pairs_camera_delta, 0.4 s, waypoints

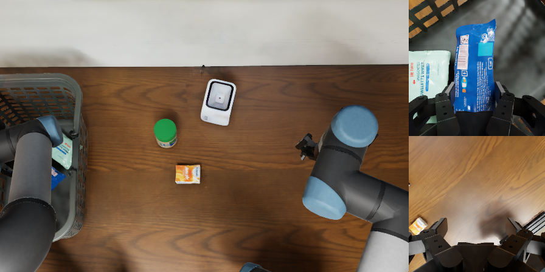R 267 76 1098, 2 33 94, 75 62 -23, 85. L -489 83 1368, 23 49 84, -56 77 -30, 54. Camera 1412, 0 -32 -95

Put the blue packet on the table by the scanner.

R: position x=+0 y=+0 z=+0 | L: position x=+0 y=-3 z=-6 rotation rx=+0.4 ry=-0.1 rz=+0.0 grip=-1
